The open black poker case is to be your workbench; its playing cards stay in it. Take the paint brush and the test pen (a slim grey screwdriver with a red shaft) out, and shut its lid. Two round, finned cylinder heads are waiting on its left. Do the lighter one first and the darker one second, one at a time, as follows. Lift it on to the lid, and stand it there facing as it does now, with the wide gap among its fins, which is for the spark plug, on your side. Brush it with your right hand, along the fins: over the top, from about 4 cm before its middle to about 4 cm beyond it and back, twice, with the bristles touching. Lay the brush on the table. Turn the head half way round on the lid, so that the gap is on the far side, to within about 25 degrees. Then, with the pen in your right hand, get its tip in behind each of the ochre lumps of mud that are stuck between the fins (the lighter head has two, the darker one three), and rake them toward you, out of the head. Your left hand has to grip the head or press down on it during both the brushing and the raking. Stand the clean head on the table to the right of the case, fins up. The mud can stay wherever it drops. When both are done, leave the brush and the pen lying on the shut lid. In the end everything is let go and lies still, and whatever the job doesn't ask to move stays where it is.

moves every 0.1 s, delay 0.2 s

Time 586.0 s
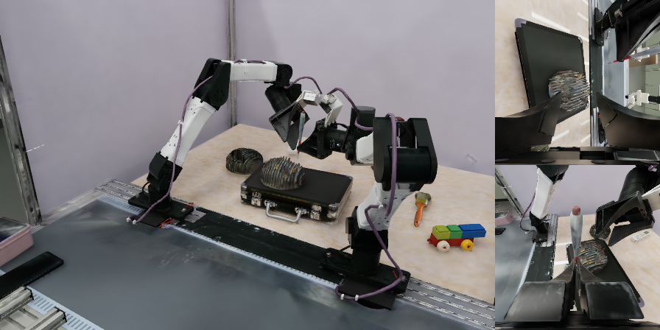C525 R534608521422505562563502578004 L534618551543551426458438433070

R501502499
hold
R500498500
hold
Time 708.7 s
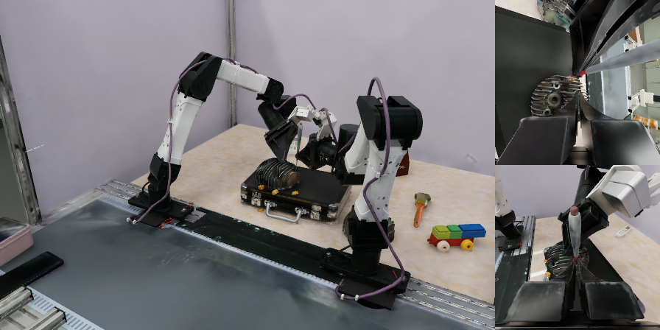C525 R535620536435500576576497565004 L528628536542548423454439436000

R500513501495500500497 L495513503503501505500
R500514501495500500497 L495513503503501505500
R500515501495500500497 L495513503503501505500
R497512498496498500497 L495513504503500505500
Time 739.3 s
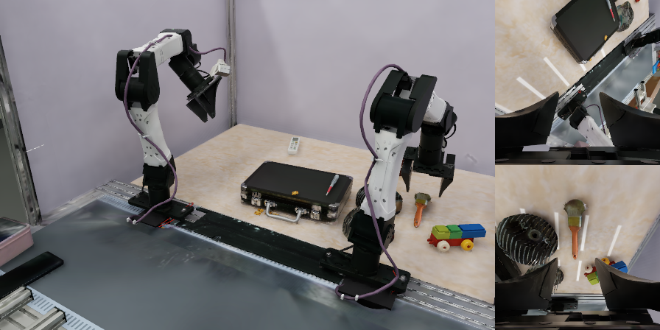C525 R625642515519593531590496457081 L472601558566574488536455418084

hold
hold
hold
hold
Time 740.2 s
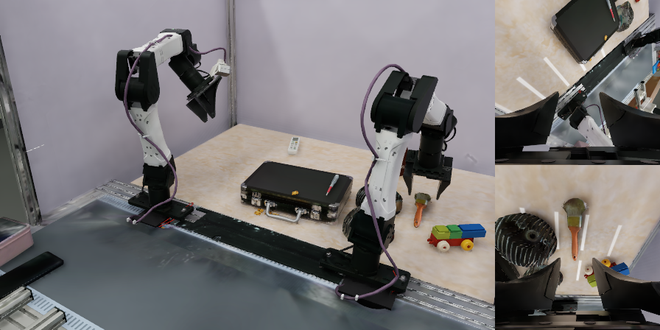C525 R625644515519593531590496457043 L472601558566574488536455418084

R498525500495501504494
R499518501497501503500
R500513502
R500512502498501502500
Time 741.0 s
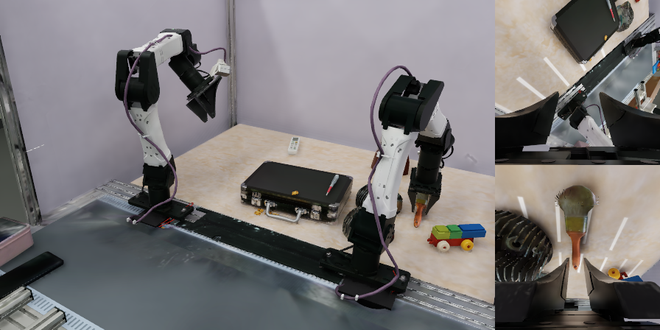C525 R624657514512597523590499457032 L472601558566574488536455418084

R499511501498501502500
R499508501
R500503502
hold
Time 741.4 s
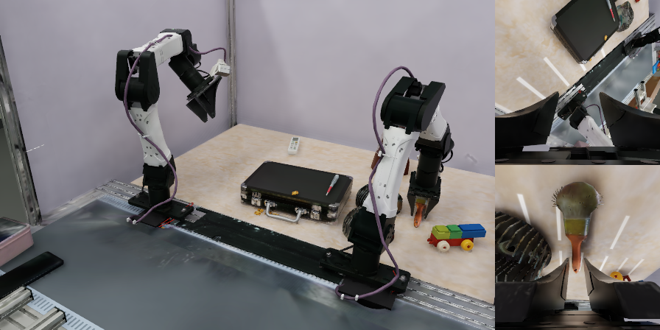C525 R624660514510597521590500457032 L472601558566574488536455418084

hold
hold
hold
R499500500499501501468
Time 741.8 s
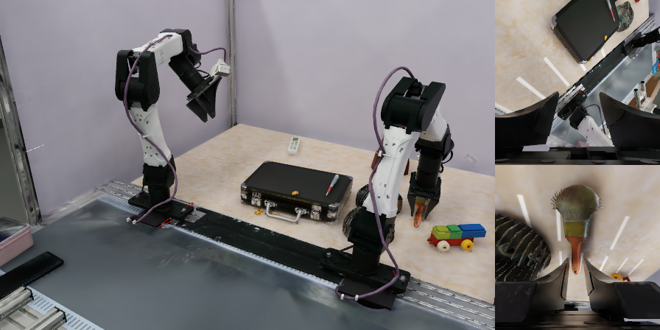C525 R624660514510597522590500457032 L472601558566574488536455418084

R499500500499501501468
R499500500499501500480
R499500500499501500483
R500500500499501500483
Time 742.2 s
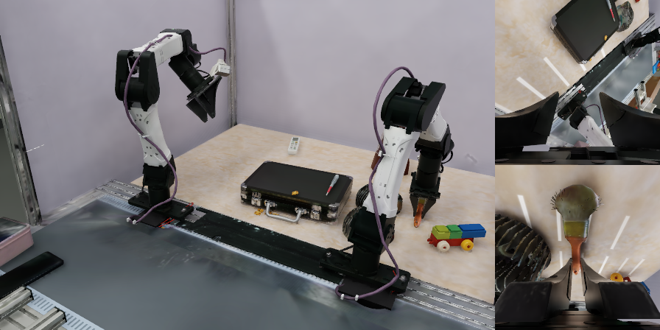C525 R624660514510597522590500457018 L472601558566574488536456418084

R501500499499501500483
hold
hold
R500478499
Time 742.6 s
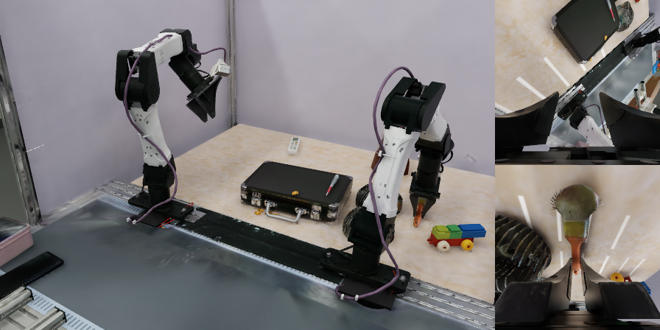C525 R624660515510597522590500456018 L472601558566574488536456418084

R500455500
R500435500
R502420501
R493420501503497498490
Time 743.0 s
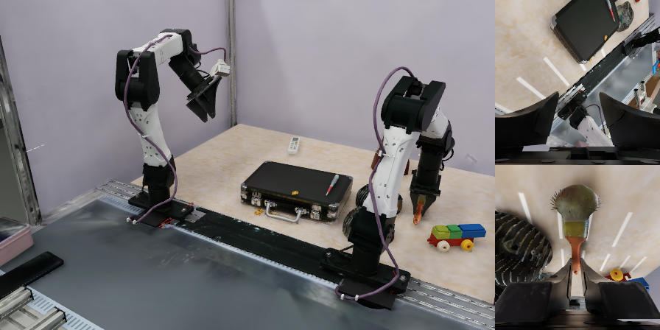C525 R624655515508598519589502455018 L472601558566574488536456418084

R483425500502495498490
R467449501501490499490
R455469504501486500490
R452483506502485500490
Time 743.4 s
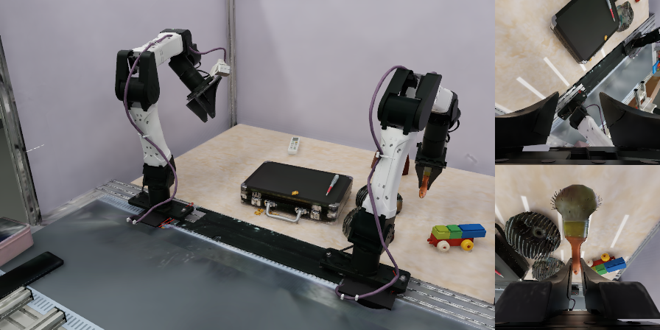C525 R624636517510597522590501457018 L472601558566574488536456418084

R453489507503485499490
R454492507504485498490
R455492509504485498490
R456492512506485498490
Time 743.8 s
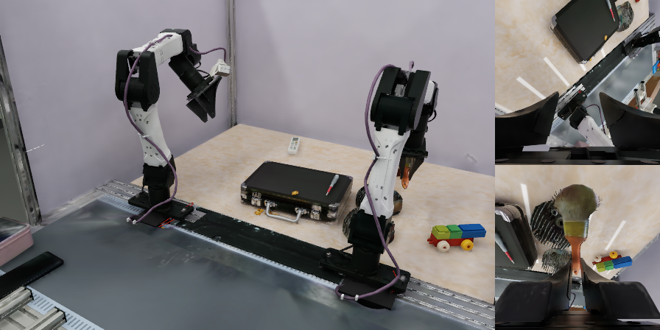C525 R608633521505598522596501473018 L472601558566574488536456418084

R458491514507485497490
R458492514507485497490
R458492515508485497490
R458491517508485498490
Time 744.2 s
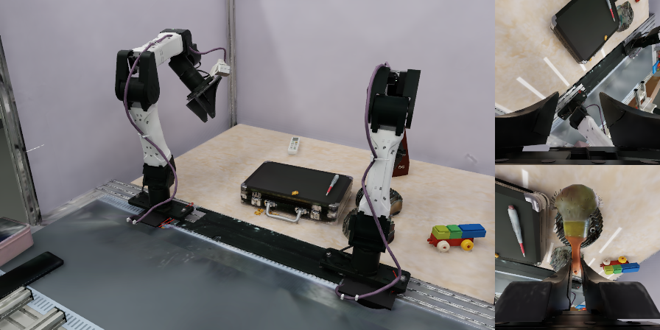C525 R593633524500598522599502490018 L472601558566574488536456418084

R459492517509486498490
R459492517509486498490
R459492517509486498490
R459492517508486498490
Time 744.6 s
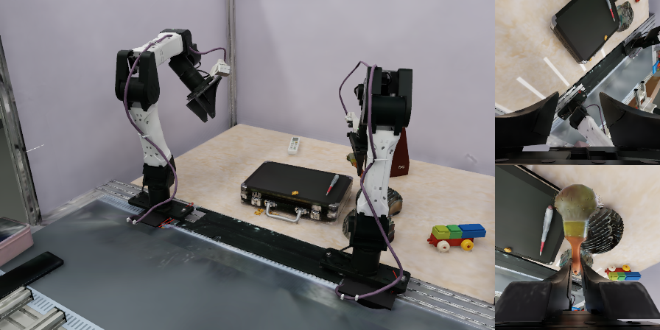C525 R579633529497597524600502506018 L472601558566574488536456418084

R459493518508486499490
R459494520508486499490
R459494523508486499490
R458494526508485499490
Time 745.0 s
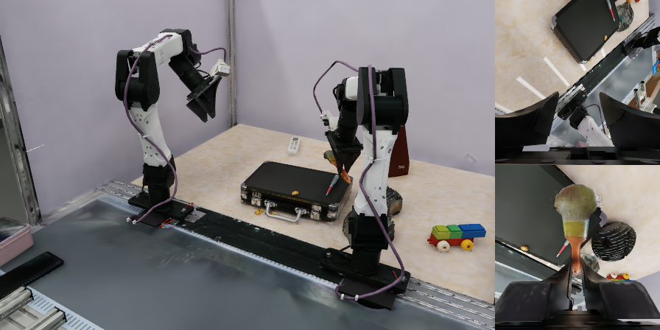C525 R565633532493596526598501522018 L472601558566574488536456418084

R458494527509485500490
R460493527509485500490
R467500525508486500490
R474505524508487500490
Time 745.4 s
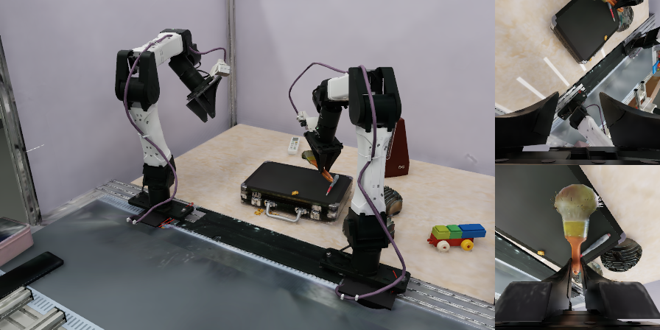C525 R553634535490596525594501535018 L472601558566574488536456418084

R481508521507488500490
R487503518507490500490
R492503515505493500490
R495502513503495500490
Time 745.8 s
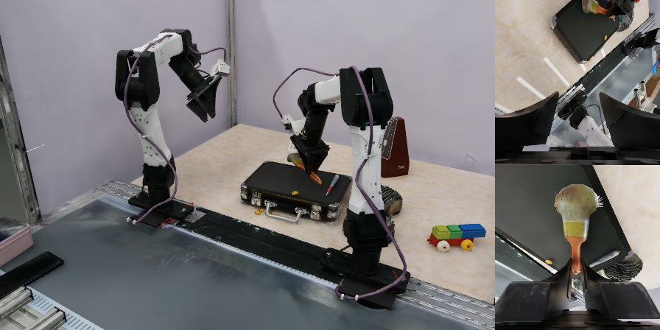C525 R545639539488596524590500545018 L472601558566574488536456418084

R496502513502496500490
R497499512503496500490
R497498510503496500490
R498498508502496500490
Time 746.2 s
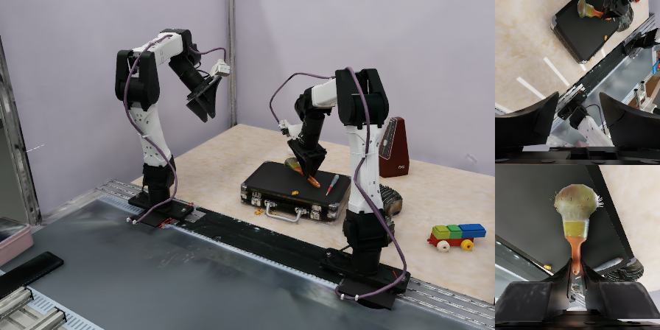C525 R545643540489597521589500546018 L472601558566574488536456418084

R498499508501496500490
R498501507500496499490
R499500505500496500490
R499498503501496500490
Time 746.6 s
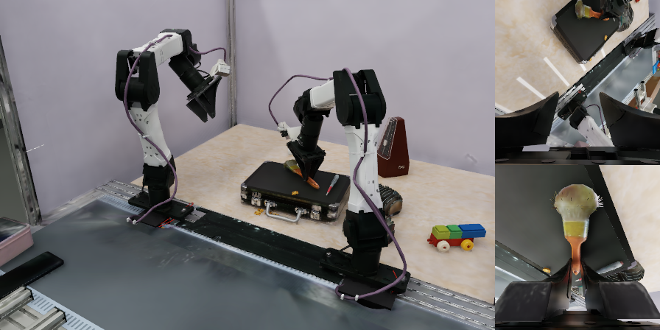C525 R544644542489597520589501546018 L472601558566574488536456418084

R499498502501496500490
R499498502501496500490
R500498502501496500490
R499498502501496500490
R499498502501497500490
R499498502501497500490
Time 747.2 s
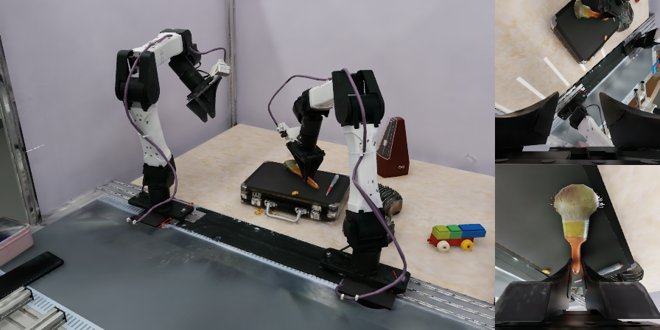C525 R544644542489597520589501546018 L472601558566574488536456418084

R499498501
R499498501
R499498501
R499498501
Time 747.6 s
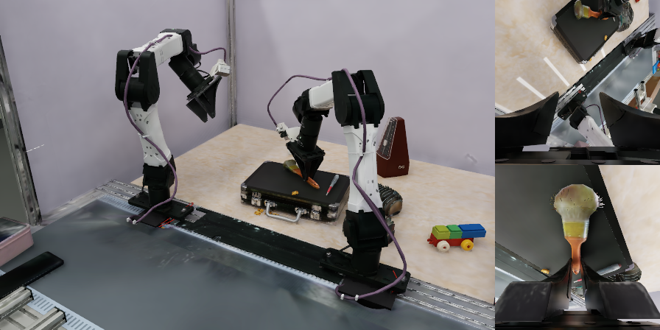C525 R544644542489597520587500549018 L472601558566574488536456418084

R499498501
R499498501
R499498501501500501528
R499497501501500501528
R499489501501500501526
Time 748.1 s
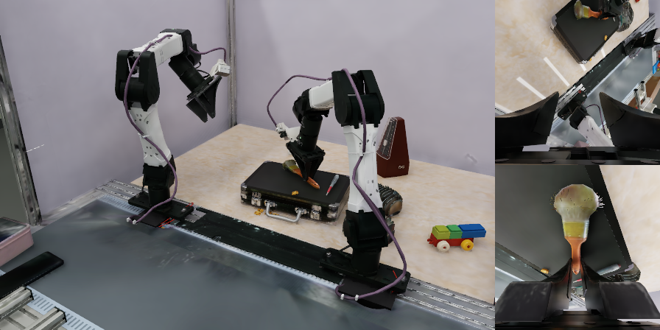C525 R544644542489597519587500549019 L472601558566574488536456418084

R499481501
R500468500
R501460498
R508453486
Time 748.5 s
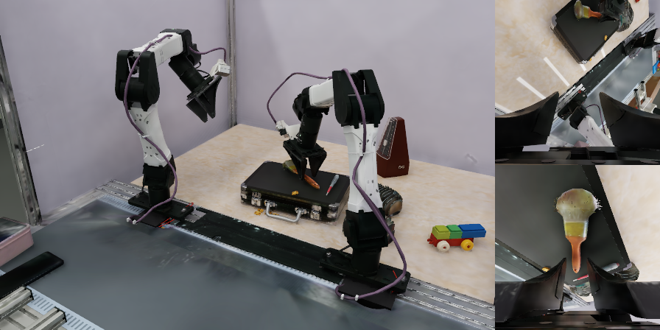C525 R544640544488597521587500549045 L472601558566574488536456418084

R515449475
R524445463
R528440458
R532437459
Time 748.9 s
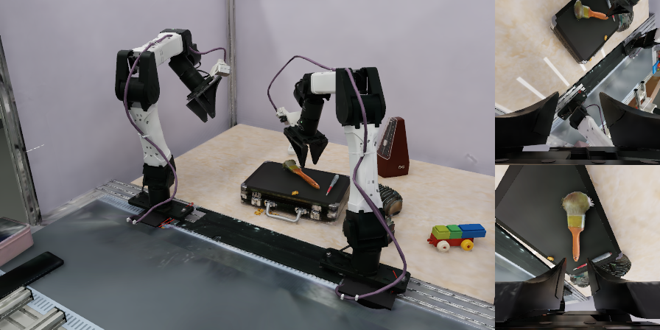C525 R545629540488597519587501550045 L472601558566574488536456418084

R533439458
R524459467
R514479476497500499500
R507494484496500499500
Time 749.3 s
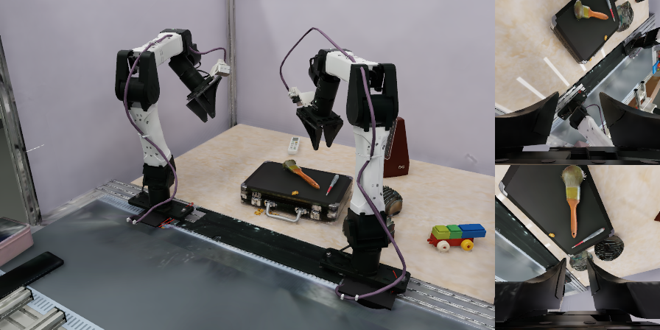C525 R553610532487596523587500549045 L472601558566574488536456418084

R504500490497500499500
R503499494
R503499496
R503499497
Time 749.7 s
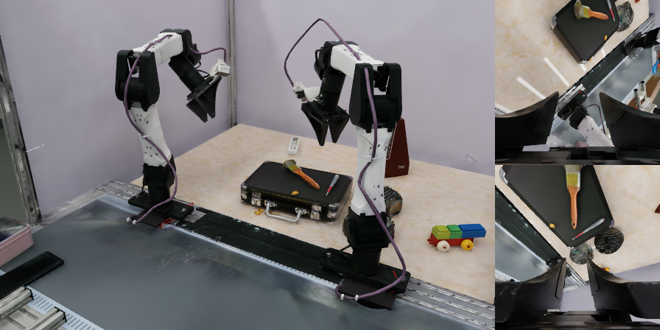C525 R554609529488597520587501550045 L472601558566574488536456418084

R502499497
R502499498
R502499498
R502499498
R502500498
R501501498
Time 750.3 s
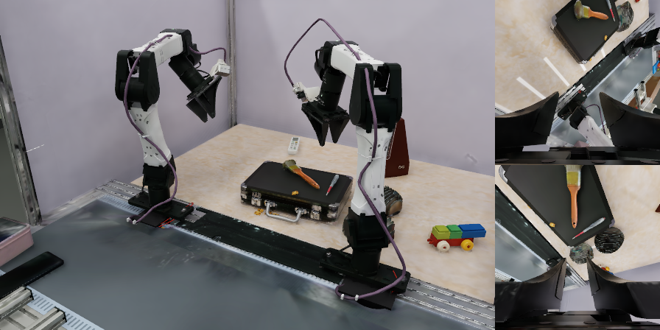C525 R555608528488597520587500549045 L472601558566574488536456418084

R501502499
R500502500
hold
hold
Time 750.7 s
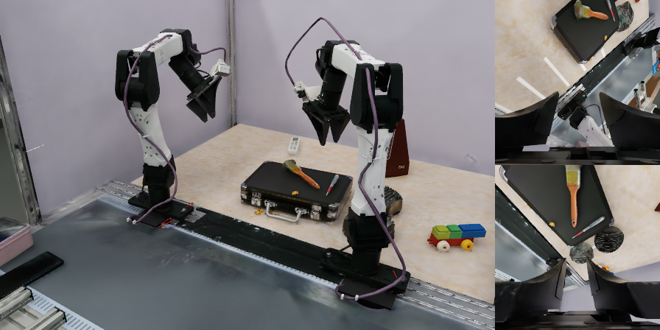C525 R555608528488597521587500549045 L472601558566574488536456418084

hold
hold
hold
hold
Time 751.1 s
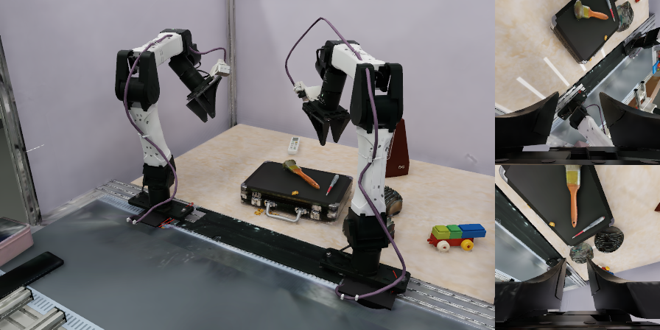C525 R555608528488597521587500549045 L472601558566574488536456418084

hold
hold
hold
hold
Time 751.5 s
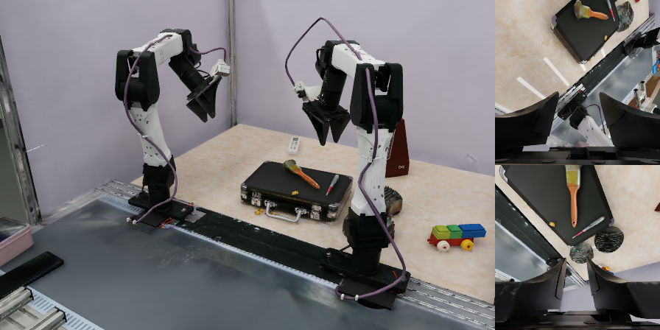C525 R555608528488597521587500549045 L472601558566574488536456418084

hold
hold
hold
hold
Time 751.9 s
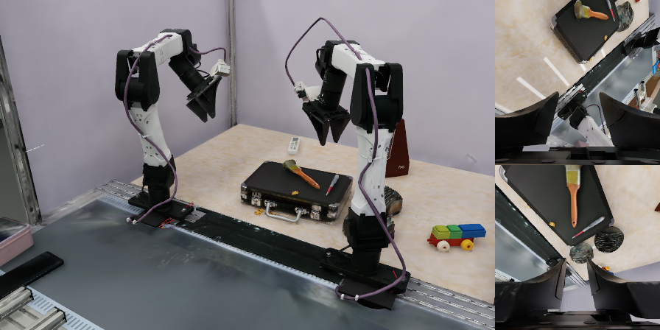C525 R555608528488597521587500549045 L472601558566574488536456418084

done
